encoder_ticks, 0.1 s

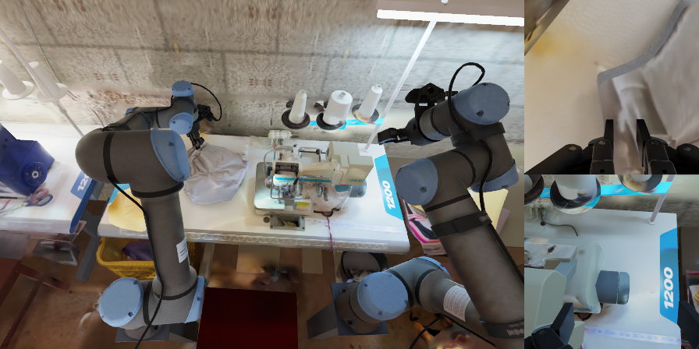R joints -72 -54 -112 -77 81 15, 372 -409 427, 48 0 -88, 1 -100 1, 87. L joints -87 -123 -88 -59 90 52, 670 255 62, -1 0 -100, -76 -65 0, 22. Camera -145 7 1018, 56 -4 -82, -3 -100 3
1231,1439,773,1171,2974,2216,87,1057,648,1043,1378,3074,2639,22

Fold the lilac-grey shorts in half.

1231,1439,773,1171,2974,2216,87,1058,651,1043,1381,3074,2639,0
